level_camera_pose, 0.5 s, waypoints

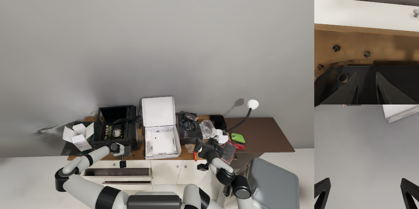R 228 691 351, 0 37 93, -94 -31 12, 89. L -272 1061 456, -2 96 26, -100 0 -9, 21. Camera 1127, -2 75 66, 100 3 0
R557673338500537593406469512089 L432765364498596526400500491021

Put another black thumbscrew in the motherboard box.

L431778368498597525400500491022
